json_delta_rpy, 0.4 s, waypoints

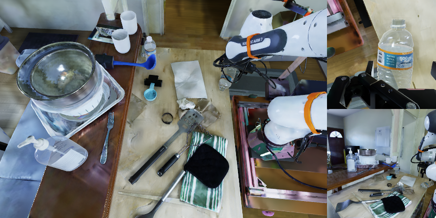R 179 -319 103, 0 0 -100, 94 -35 0, 86. Camera 475 308 862, 4 -45 -89, -100 -9 0

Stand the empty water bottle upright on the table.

{"arm": {"position": {"x": -1.4, "y": -2.7, "z": -70.0}, "rotation": {"roll": 0.0, "pitch": 0.0, "yaw": 0.1}, "grip": 0.97}}
